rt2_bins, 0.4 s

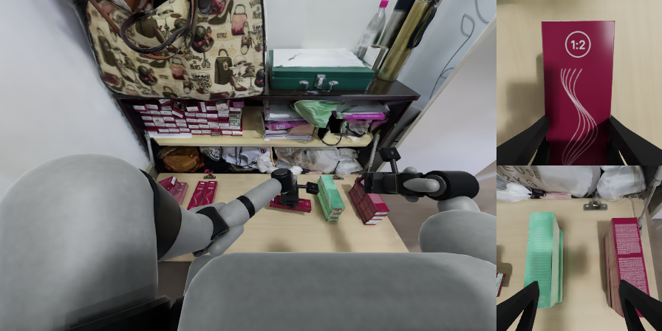R 447 -365 239, 65 0 -76, -1 -100 0, 69. L 468 -126 71, -8 -30 -95, -98 17 3, 42. Base. Camera 65 61 718, 70 0 -72, 0 -100 0

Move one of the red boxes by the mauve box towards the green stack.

0 127 128 127 128 128 128 56 130 127 127 127 127 127 152 128 128 128
